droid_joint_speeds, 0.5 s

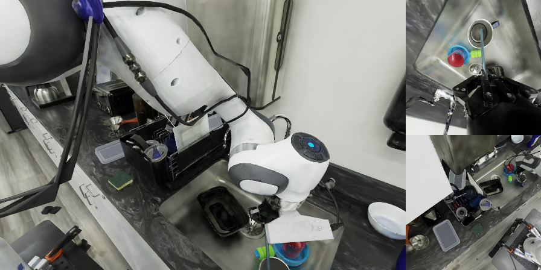R joints -31 33 -13 -111 35 141 -104, 479 -405 207, 20 14 -97, -57 82 0, 8. Camera 67 -451 742, 72 46 -51, 52 -85 -3

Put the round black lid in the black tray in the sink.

[-0.01, 0.00, 0.01, 0.00, -0.01, 0.00, 0.01, 0.66]
